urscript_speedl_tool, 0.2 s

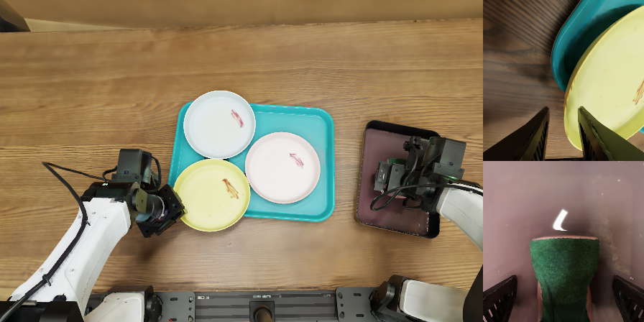R 368 770 220, 7 92 38, 98 1 -20, 90. L -159 742 127, 29 95 6, 76 -27 59, 27. Camera 788, -2 95 33, 100 2 0

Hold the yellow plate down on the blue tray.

speedl(in_tool([0.002, 0.001, -0.003, 0.00, 0.00, 0.00]), a=5) # right
rq_move(0) # right
speedl(in_tool([0.000, 0.000, 0.000, 0.00, 0.00, 0.00]), a=5) # left
rq_move(180) # left
